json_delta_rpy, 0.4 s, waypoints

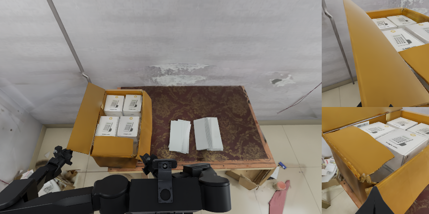R 232 118 274, 65 68 -35, 72 -69 0, 0. L 297 520 269, 89 -35 -30, -37 -93 0, 0. Camera -105 36 1309, 55 -3 -83, -2 -100 2

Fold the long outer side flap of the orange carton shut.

{"right": {"position": {"x": -35.7, "y": -15.0, "z": -53.6}, "rotation": {"roll": 2.4, "pitch": -1.8, "yaw": -7.3}}, "left": {"position": {"x": 9.4, "y": -47.6, "z": 49.4}, "rotation": {"roll": 1.1, "pitch": 1.4, "yaw": -0.8}}}
